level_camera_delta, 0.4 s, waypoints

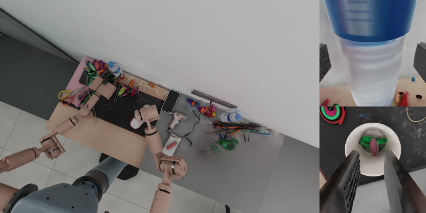R -105 1152 12, -1 100 0, 63 1 78, 22. L -309 1178 315, 50 24 83, 86 0 -51, 81. Camera 1249, 0 100 7, 100 0 0

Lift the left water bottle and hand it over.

R500500500500500500499 L509501515500500501470
